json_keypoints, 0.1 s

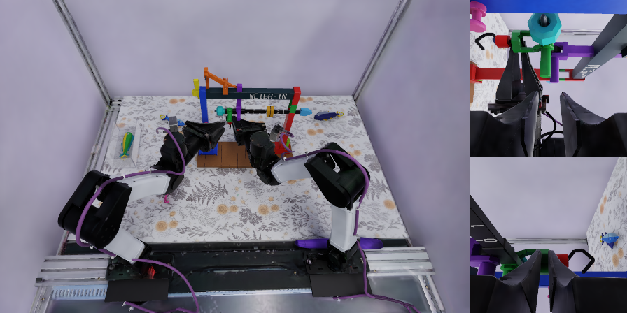R 443 2 199, 99 17 -1, -1 2 -100, 10. L 375 58 239, 85 -53 -1, 1 0 100, 25. Camera -199 42 899, 57 -4 -82, -3 -100 2
{"right": {"points": [325.2, -19.0, 199.3, 443.5, 1.3, 213.4, 443.2, 1.9, 183.7]}, "left": {"points": [272.5, 120.6, 239.9, 374.8, 57.6, 261.2, 374.4, 57.6, 216.6]}}

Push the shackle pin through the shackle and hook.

{"right": {"points": [325.2, -19.0, 199.6, 443.5, 1.4, 208.7, 443.3, 1.8, 188.7]}, "left": {"points": [270.7, 124.4, 238.7, 372.6, 60.5, 259.6, 372.0, 60.8, 214.2]}}
